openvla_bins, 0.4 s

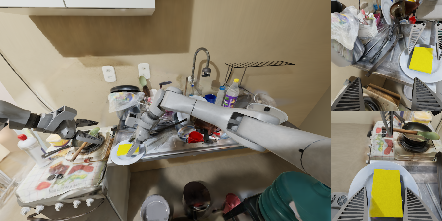R -193 197 651, -56 73 40, -14 -56 82, 88. L -362 115 650, 52 31 79, 51 64 -58, 119. Base. Camera 567, -1 -83 -55

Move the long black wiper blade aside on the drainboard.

163 82 110 131 132 136 203 135 131 131 126 128 131 237 128 128 128
